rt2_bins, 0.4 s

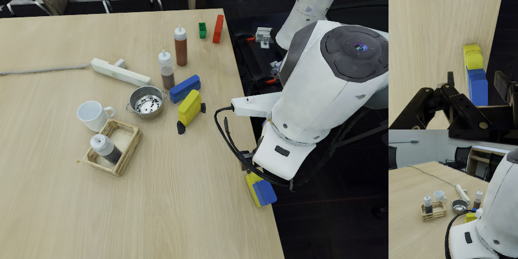R 354 494 140, 1 7 -100, -100 3 0, 56. Camera 548 592 621, -10 -44 -89, -98 21 1

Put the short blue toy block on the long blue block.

0 121 143 124 129 128 137 92
